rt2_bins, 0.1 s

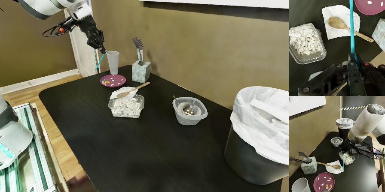R 459 189 294, 41 -16 -90, 75 62 23, 5. Camera 137 -496 519, 56 61 -56, 76 -65 5

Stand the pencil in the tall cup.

0 133 135 131 125 126 132 255
